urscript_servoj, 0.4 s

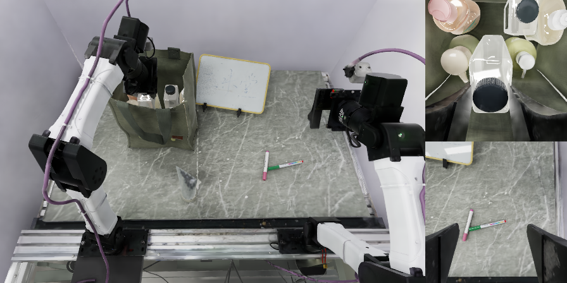R joints 1 59 76 -52 0 0, 280 -301 319, 82 2 -57, 2 -100 0, 88. L joints -15 105 115 -70 -6 -11, 397 211 262, 50 -3 -86, -4 -100 1, 45. Camera -126 34 852, 51 -4 -86, -1 -100 4
servoj([0.0155, 1.0357, 1.3331, -0.9142, -0.0072, -0.0010]) # right
rq_move(7) # right
servoj([-0.2547, 1.8278, 2.0036, -1.2262, -0.1097, -0.1939]) # left
rq_move(130) # left

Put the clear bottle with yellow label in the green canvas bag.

rq_move(8) # right
servoj([-0.2422, 1.8646, 1.8937, -1.1530, -0.0918, -0.1918]) # left
rq_move(255) # left
